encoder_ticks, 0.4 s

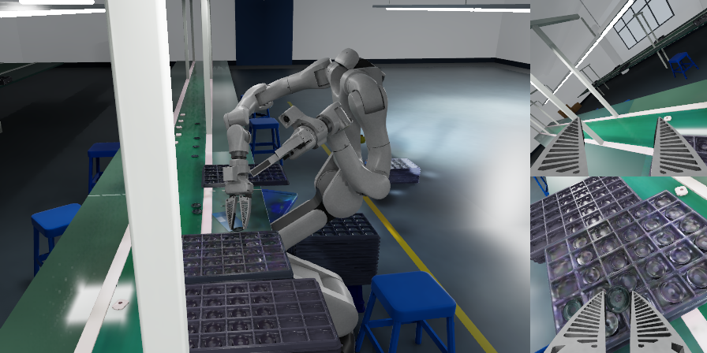R joints -15 -16 -89 -88 90 -54 -10, 431 207 112, 5 52 -85, 90 -40 -19, 41. L joints 100 7 -19 -166 90 71 -67, 370 561 463, 72 66 -20, 43 -66 -61, 119. Camera 496 1720 851, -10 -93 -34, -99 11 0
1882,1865,1038,1042,3070,1436,1939,41,3182,2131,1829,154,3077,2853,1285,119

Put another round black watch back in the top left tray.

2001,2096,870,1093,3058,1487,1985,36,3182,2131,1829,154,3077,2853,1285,119
